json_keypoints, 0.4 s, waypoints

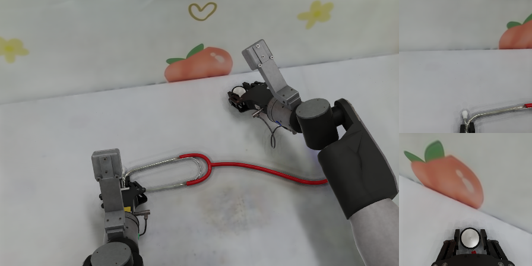R 631 -95 22, 71 33 -62, 43 -90 0, 35. L 457 185 14, 79 0 -62, 0 -100 0, 8. Camera 131 82 827, 45 -7 -89, -16 -99 0
{"right": {"points": [545.3, -134.8, 96.7, 619.0, -70.0, 22.3, 642.3, -119.5, 22.5]}, "left": {"points": [362.3, 184.9, 87.4, 456.8, 170.9, 13.5, 456.9, 198.7, 13.6]}}

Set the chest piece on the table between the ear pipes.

{"right": {"points": [544.1, -134.5, 96.9, 625.7, -85.4, 23.2, 634.1, -103.6, 23.2]}, "left": {"points": [360.9, 188.1, 91.4, 455.7, 179.1, 17.6, 455.4, 199.1, 17.5]}}
